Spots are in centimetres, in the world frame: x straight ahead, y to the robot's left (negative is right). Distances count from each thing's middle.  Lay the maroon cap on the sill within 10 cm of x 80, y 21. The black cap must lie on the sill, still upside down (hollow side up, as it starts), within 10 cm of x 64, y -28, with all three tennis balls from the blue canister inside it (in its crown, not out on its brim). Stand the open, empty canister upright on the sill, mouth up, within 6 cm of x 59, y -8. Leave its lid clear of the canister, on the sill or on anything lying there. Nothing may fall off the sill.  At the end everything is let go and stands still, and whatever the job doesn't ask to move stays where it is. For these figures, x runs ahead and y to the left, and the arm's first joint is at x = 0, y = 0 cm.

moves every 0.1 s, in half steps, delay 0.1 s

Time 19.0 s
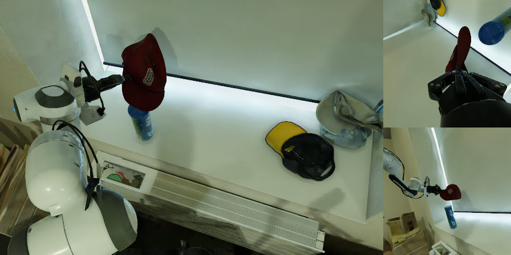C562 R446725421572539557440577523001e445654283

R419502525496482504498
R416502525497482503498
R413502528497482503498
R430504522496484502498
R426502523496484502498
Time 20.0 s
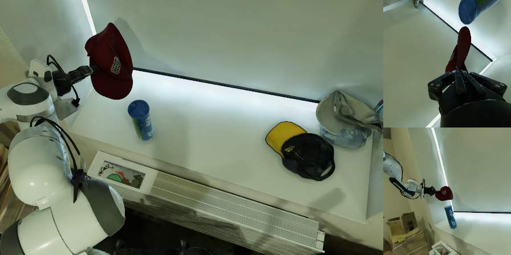C562 R418724430560540570434574514001e439658288

R438582522497490500498
R457594517499492501498
R468600514501494501498
R476576511
R480574506
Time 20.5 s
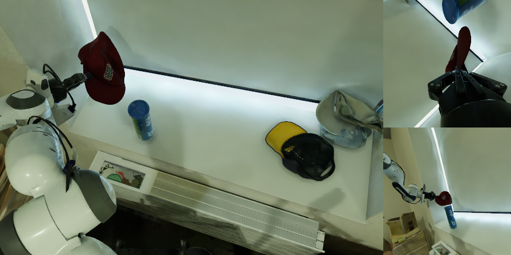C562 R410739432557541571434574510001e433663294

R482576505
R483586503500496500498
R484574502
R484580502501496496498
R484582502503496491498
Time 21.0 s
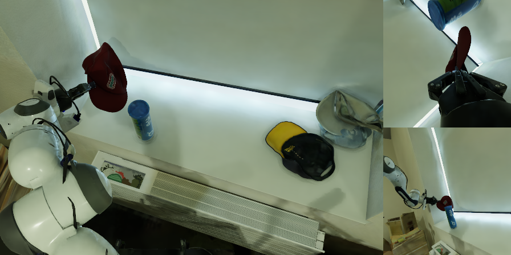C562 R410754433557541571434575510001e430668300

R483590503505496489498
R486574503505496489498
R487574505505498486498
R490574505508500483498
R490580505508500480498
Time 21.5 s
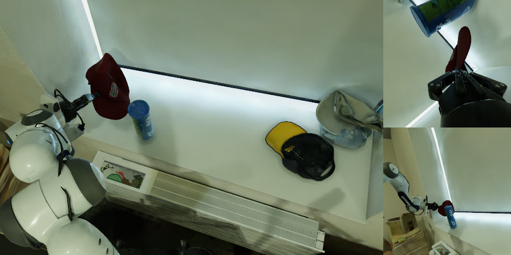C562 R409770433558537573439578509001e424675305

R489566503508500483498
R489570503508500483498
R489570506509500481498
R492572506509500481498
R492554506508500486498
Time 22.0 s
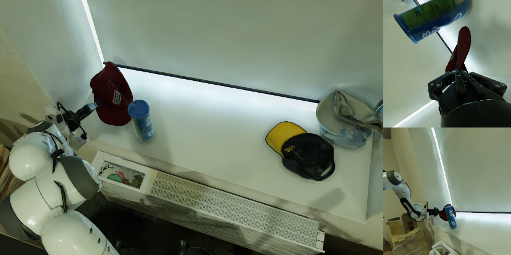C562 R408785433561529573447584511001e418685310

R490548505507500487498
R489536506507500490498
R490524505507498490498
R492522503507498493498
R493520502505500494498
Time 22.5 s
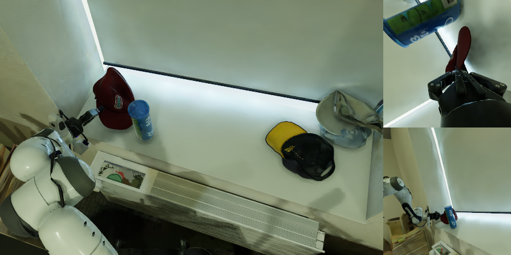C562 R408795433563523574452587513001e413694313

R494522500
R496526499
R494522497
R496526496500498500540
R496530496500498500540
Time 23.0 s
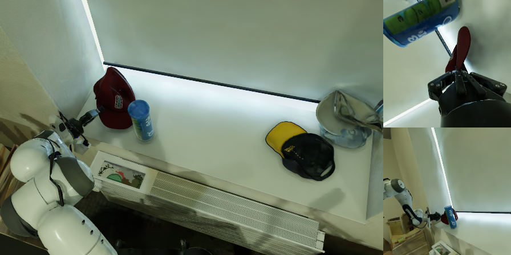C562 R408796434564521574454587515003e412697314

R497534494500498500540
R494528497500498500540
R493518499500498500540
R492510500500498500539
R492506500500498500529
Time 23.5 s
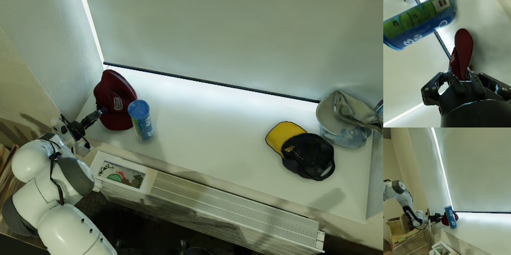C562 R408800433564521574454587515049e411699315

R493504499500498500520
R494506497500498500511
R494506497
R494506497
R496504499
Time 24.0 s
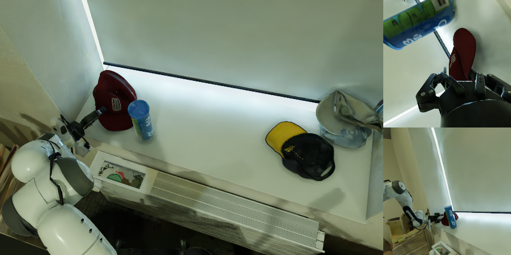C562 R408800433564521574454587515070e411700315

hold
hold
hold
hold
hold
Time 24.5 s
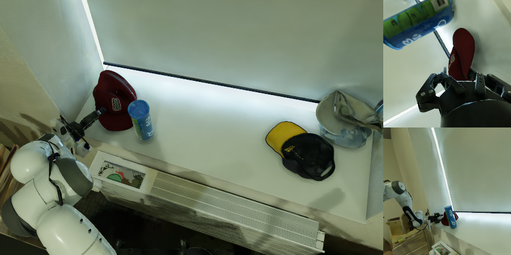C562 R407801433563521574454587515070e410700314

hold
hold
R481500476
R462500453
R465500453
R460496435
